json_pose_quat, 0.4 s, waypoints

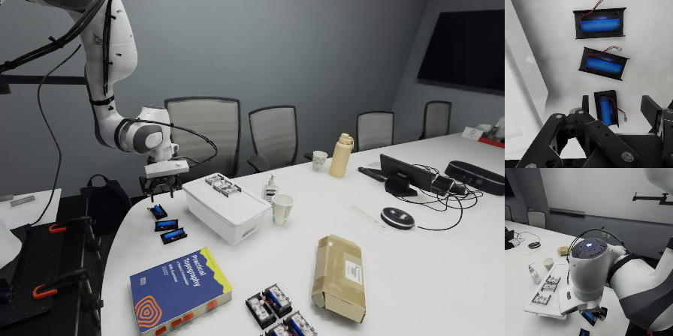R 418 214 122, -1 0 -100, -100 -3 1, 67. Camera 293 -611 664, 47 76 -45, 87 -49 8
{"arm": {"position": [0.418, 0.214, 0.122], "rotation": [0.002, 0.717, -0.697, -0.004], "gripper": 0.067}}

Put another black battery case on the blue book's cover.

{"arm": {"position": [0.413, 0.264, 0.090], "rotation": [0.002, 0.760, -0.649, -0.002]}}
